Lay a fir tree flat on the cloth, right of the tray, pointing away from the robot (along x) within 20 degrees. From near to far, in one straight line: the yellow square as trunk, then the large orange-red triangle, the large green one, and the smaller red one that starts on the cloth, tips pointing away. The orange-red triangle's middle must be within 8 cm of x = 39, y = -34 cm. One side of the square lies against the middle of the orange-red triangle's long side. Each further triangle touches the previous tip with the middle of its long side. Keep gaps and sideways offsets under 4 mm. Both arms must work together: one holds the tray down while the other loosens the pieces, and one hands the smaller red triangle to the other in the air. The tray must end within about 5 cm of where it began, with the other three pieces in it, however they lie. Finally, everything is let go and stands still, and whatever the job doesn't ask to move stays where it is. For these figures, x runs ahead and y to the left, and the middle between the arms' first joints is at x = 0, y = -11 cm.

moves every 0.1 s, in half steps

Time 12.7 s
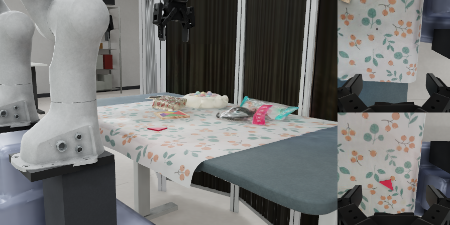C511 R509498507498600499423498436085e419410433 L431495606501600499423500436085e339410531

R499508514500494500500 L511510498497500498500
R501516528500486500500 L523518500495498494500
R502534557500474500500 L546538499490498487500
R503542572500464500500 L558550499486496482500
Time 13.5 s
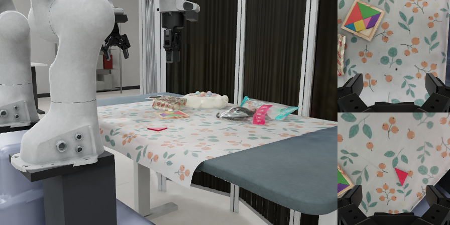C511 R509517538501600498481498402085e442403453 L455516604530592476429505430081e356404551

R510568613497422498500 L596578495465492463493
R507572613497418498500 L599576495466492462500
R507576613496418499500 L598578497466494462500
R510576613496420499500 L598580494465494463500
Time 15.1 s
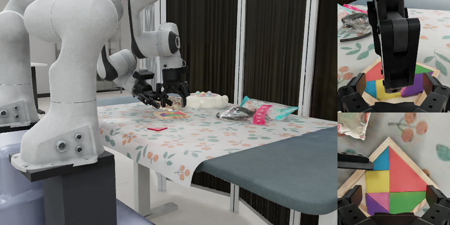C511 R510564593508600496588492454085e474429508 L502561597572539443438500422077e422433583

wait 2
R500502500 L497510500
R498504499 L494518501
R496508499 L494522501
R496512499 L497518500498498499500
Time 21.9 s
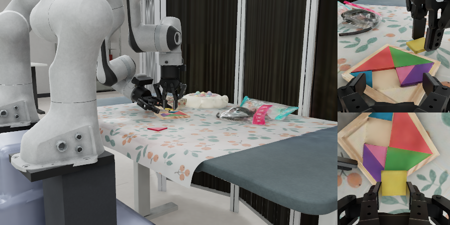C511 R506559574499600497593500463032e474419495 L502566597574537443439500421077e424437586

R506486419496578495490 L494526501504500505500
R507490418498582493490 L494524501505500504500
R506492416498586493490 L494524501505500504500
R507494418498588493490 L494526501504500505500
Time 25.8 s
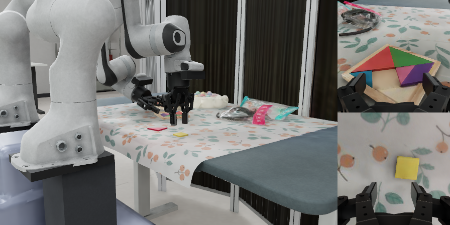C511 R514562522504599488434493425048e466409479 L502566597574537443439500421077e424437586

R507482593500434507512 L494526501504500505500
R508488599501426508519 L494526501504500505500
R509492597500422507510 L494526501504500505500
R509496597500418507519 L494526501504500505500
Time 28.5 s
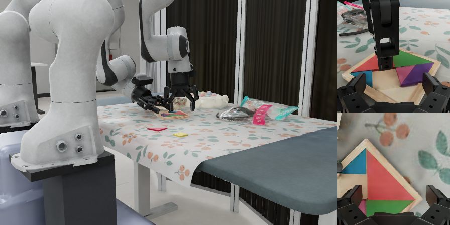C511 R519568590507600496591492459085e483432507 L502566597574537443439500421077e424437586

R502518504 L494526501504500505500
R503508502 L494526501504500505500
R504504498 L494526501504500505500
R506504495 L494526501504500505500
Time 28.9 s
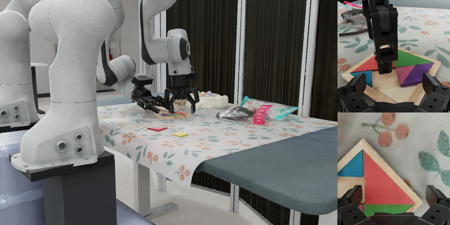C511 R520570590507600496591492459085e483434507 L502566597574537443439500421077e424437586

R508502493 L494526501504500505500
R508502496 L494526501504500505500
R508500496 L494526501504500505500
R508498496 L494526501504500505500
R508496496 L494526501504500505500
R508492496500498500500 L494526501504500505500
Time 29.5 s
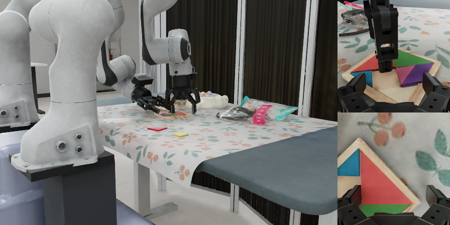C511 R520570589507600496591492459085e484434507 L502566597574537443439500421077e424437586

R506488495 L494526501504500505500
R506486495 L494526501504500505500
R508486493500498500500 L494526501504500505500
R508486493 L494526501504500505500
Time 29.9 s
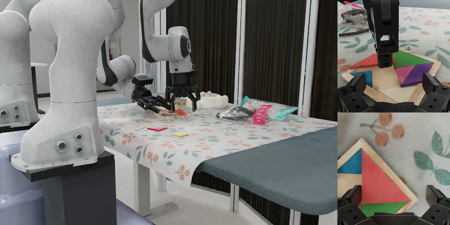C511 R520567590508600496591492460085e483432506 L502566597574537443439500421077e424437586

R508486493500496500500 L494526501504500505500
R507486490 L494526501504500505500
R507488490500494500500 L494526501504500505500
R504496491500490500500 L494526501504500505500
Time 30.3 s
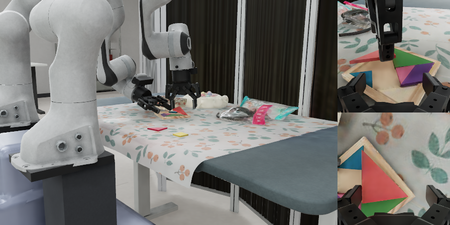C511 R521564589508600497593492464085e483430504 L502566597574537443439500421077e425437586

R503500492500488500500 L494526501504500505500
R502506491500488500500 L493526502504500505500
R502508491500488500500 L493526502504500505500
R502516494500494503500 L494526501504500505500
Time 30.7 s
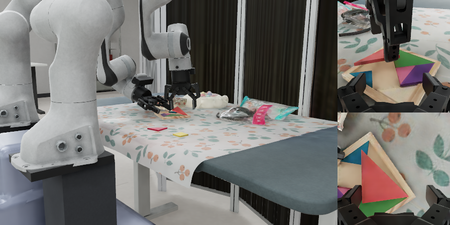C511 R520565589508600498596492472085e483430504 L502566597574537443439500421077e425437586

R501520496501498506500 L494526501504500505500
R501522496501500508500 L493526502504500505500
R504514498 L493526502504500505500
R499504502502500504500 L493526502504500505500
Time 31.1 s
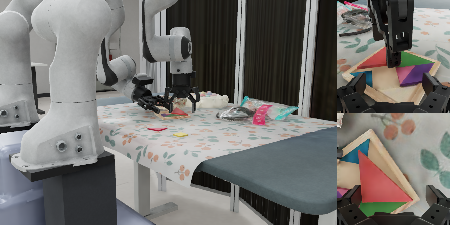C511 R519568588504600499596496472085e485432504 L502566597574537443439500421077e425437586

R493502502502502504500 L493526502504500505500
R488504503502502507500 L493526502504500505500
R486504505502502507500 L493526502504500505500
R492504504 L493526502
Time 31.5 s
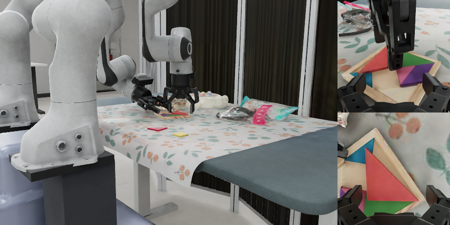C511 R517569588500600499595499470085e486432503 L502566597574537443439500421077e425437586

L493526502504500505500
L493526502504500505500
L493526502504500505500
L493526502
L493526502
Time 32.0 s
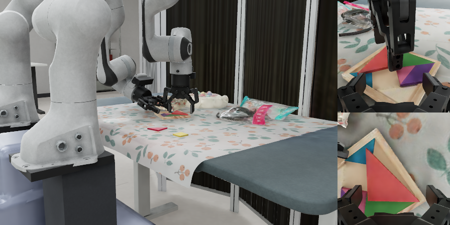C511 R517569588500600500595500470085e486432503 L502566597574537443439500421077e425437586

L493526502
L493526502504500505500
R498498496 L493526502504500505500
R497498490500502500500 L493526502
R495498486 L493526502
R495498486500504500500 L493526502
R495500486 L493526502504500505500
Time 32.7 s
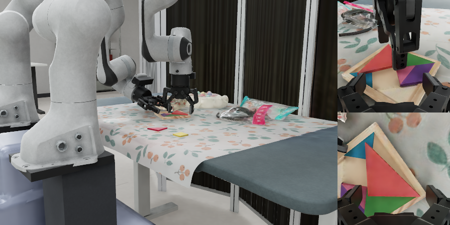C511 R516569587500600500595500468085e486431502 L502566597574537443439500421077e425437586

R497500490500502500489 L493526502504500505500
R499498494500502500489 L493526502504500505500
R500498500500502500482 L493526502504500505500
R500498500500500500490 L493526502
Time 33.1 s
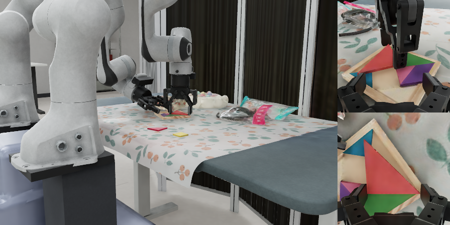C511 R516569586499600500595501468071e486431502 L502566597574537443439500421077e425437586

R498500499500500500486 L493526502504500505500
R497502498500500500490 L493526502504500505500
R498502499498500499490 L493526502504500505500
R498502499498500499490 L493526502
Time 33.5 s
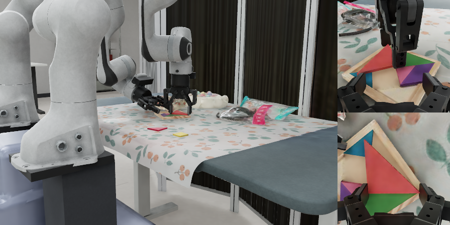C511 R516568586500600500595500468066e486430502 L502566597574537443439500421077e425437586

L493526502
L493526502
L493526502
L493526502
L494526501
L493524502
R501494496 L493524502
R500486493 L493526502
R502476481500506500490 L493524502
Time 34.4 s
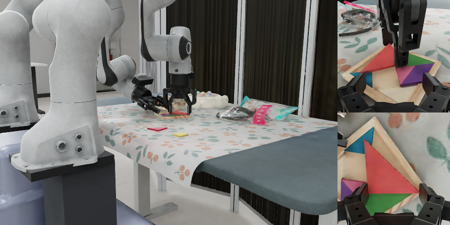C511 R516568585500600499595500468067e485430502 L502566597574537443439500421077e425437586

R504468475502510501490 L493524502
R503470460502532501490 L493524502
R502474448501556498490 L493526502
R502480441501566498490 L493526502
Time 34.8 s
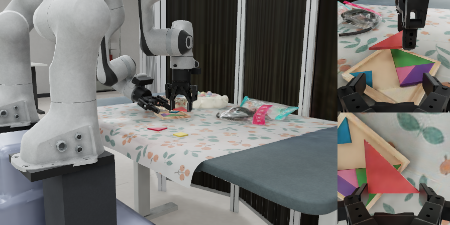C511 R517563577499600500583500445067e482424497 L502566597574537443439500421077e425437586

R500484440501570498490 L493524502
R504488442501576498490 L493524502
R504490442501580498490 L493526502
R501490443501582498490 L493526502
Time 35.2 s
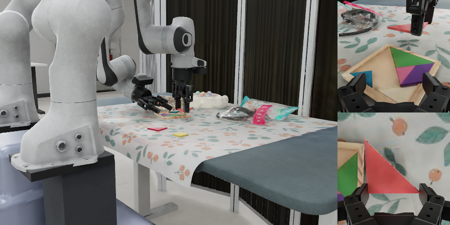C511 R518561563500600500531500405067e476417491 L502566597574537443439500421077e425437586

R502492441500582500490 L493526502
R502496444500584500490 L493526502
R502496444501586498490 L493526502
R502498444501586498490 L493526502
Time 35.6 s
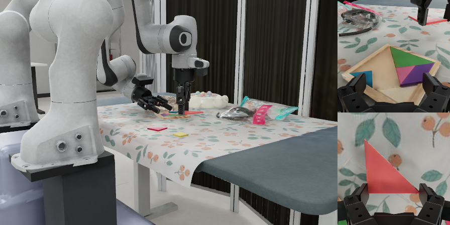C511 R518561550499600500466499406067e472414487 L502566597574537443439500421077e425437586

R502498441501586498490 L493526502
R502502444501584498490 L493526502
R502502444501582498490 L493526502
R500506444501578498490 L493526502
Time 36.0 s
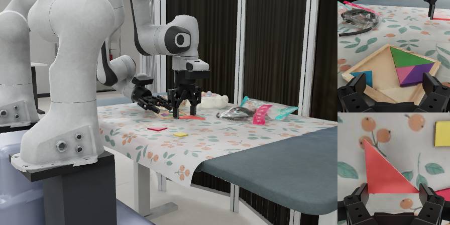C511 R519562537500600500416500446067e469411484 L502566597574537443439500421077e425437586

R502506444500576500490 L493526502
R503512447500570500490 L493526502
R505514451501564498490 L493526502
R502516464501550498490 L493526502
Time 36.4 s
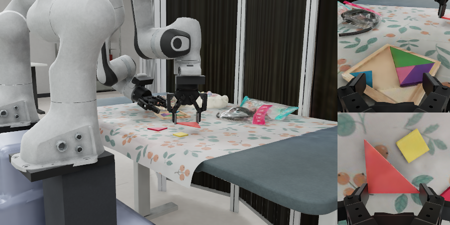C511 R519564526500600500400500491067e469411482 L502566597574537443439500421077e425437586

R501518473501536498490 L493526502
R502516491501524498490 L493526502
R502514497500514500490 L493526502
R502504504 L493526502
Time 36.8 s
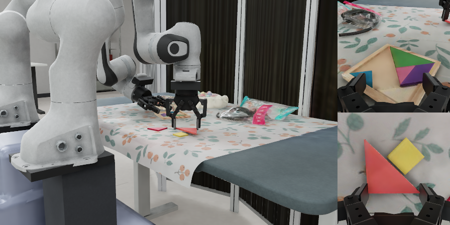C511 R519568522500600500401500511067e470412484 L502566597574537443439500421077e425437586

R504498505 L493526502
R502496504 L493526502
L493526502
L493526502
L493526502
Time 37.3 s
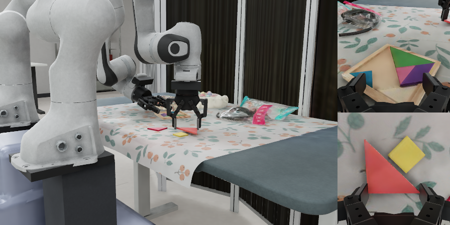C511 R520568523500600500401500511067e471412485 L502566597574537443439500421077e425437586

L493526502
L493526502
L493526502
R500506500 L493526502
R499512502 L493526502
R500514500 L493526502
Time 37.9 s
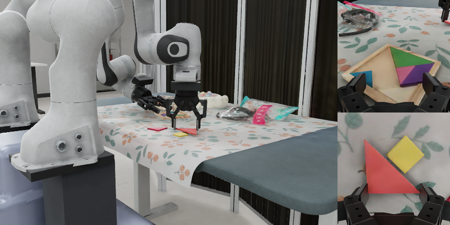C511 R519569523499600500401499511067e471412485 L502566597574537443439500421077e425437586

R502514501 L493526502
R501506498 L493526502
L493526502
R500502497 L493526502
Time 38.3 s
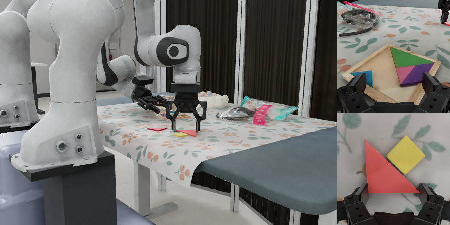C511 R519570523499600500401499511067e472413486 L502566597574537443439500421077e425437586

R498502496 L493526502
R498502496 L493526502
L493526502
L493526502
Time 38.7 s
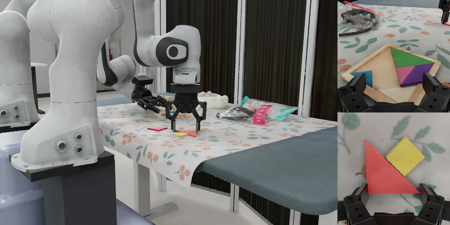C511 R519570522500600500401500511067e472413486 L502566597574537443439500421077e425437586

L493526502
L493526502
L493526502
L493526502
L493526502
L493526502
L493526502
R500500500500500500514 L493526502
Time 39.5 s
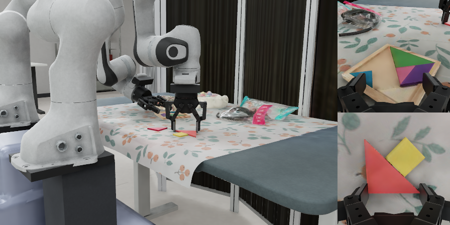C511 R519570522500600500401500511067e472413486 L502566597574537443439500421077e425437586

R500500500500500500512 L493526502
R499500502500500500515 L493526502
R499498502501500498506 L494526501
R502494501 L493526502
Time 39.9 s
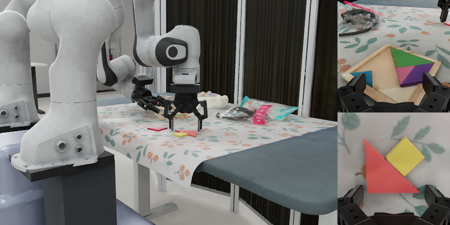C511 R519570522500600500401500511082e472413486 L502566597574537443439500421077e425437586

R500490500 L493526502
R498480509 L493526502
R495472516499498502500 L493526502
R491466546497478500500 L493526502
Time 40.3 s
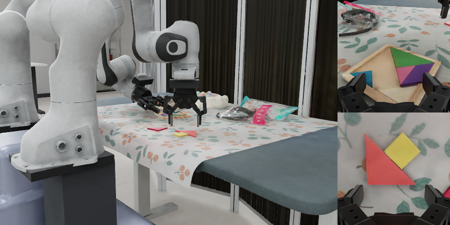C511 R518567524500600501401500510082e469411484 L502566597574537443439500421077e425437586

R489466567496462502500 L493526502
R484474601495442504500 L493526502
R482478617495422504500 L493526502
R482488629495416504500 L493526502
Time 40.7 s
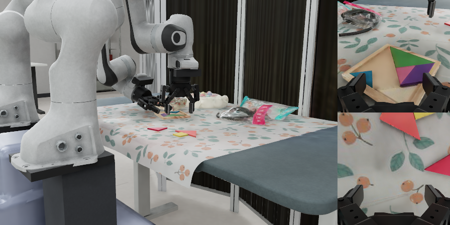C511 R514560543499600498406498466082e467411486 L502566597574537443439500421077e425437586

R482496627495414506500 L494526501
R484506621494420508500 L493526502
R486510618497426508500 L493526502
R489518594496444505500 L493526502
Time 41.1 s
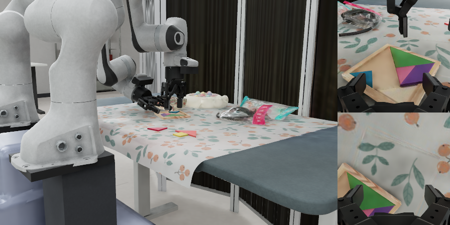C511 R509561572497600494448493415082e471420499 L502566597574537443439500421077e425437586

R492524574496462505500 L493526502
R498526539498482503500 L493526502
R500524523 L493526502
R502512504 L493526502
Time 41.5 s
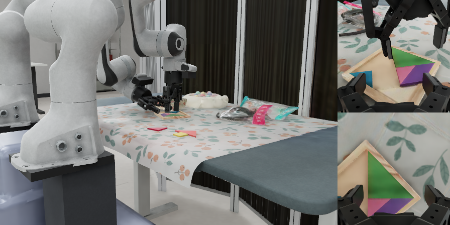C511 R508566580495600492459491409082e474425505 L502566597574537443439500421077e425437586

R500502503 L493526502
L493526502
L493526502
L493526502
L493526502
L493526502
L493526502
R502510501 L493526502
R502518501 L493526502
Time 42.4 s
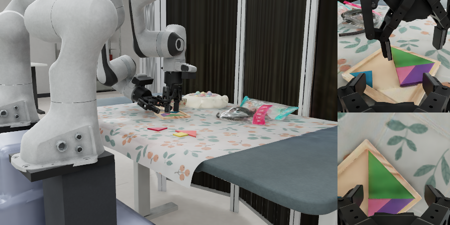C511 R508566580495600492459491409082e474426505 L502566597574537443439500421077e425437586

R502522501 L493526502
R502518501 L493526502
R498508499 L493526502
R497504498 L493526502
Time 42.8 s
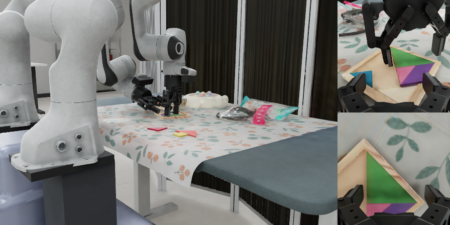C511 R508570580495600492459491409082e475427507 L502566597574537443439500421077e425437586

R495504494 L493526502
R494502488 L493526502
R492502487 L493526502
R494502488 L493526502
